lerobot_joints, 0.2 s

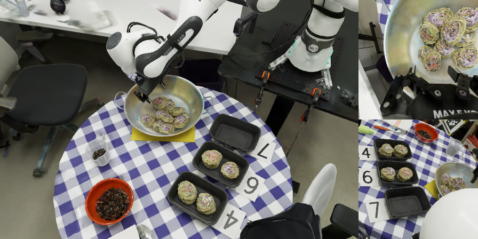R joints -46 67 -8 -64 4 110 54, 396 -513 93, -28 24 -93, 92 -22 -34, 81. Camera 1042 -60 958, -53 -28 -80, -47 88 0
{"j1.pos": -45.8, "j2.pos": 67.3, "j3.pos": -8.1, "j4.pos": -64.3, "j5.pos": 3.7, "j6.pos": 110.1, "j7.pos": 53.5, "grip.pos": 93}

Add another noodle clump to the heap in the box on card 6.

{"j1.pos": -45.8, "j2.pos": 73.0, "j3.pos": -8.8, "j4.pos": -57.4, "j5.pos": 5.5, "j6.pos": 107.9, "j7.pos": 61.2, "grip.pos": 93}
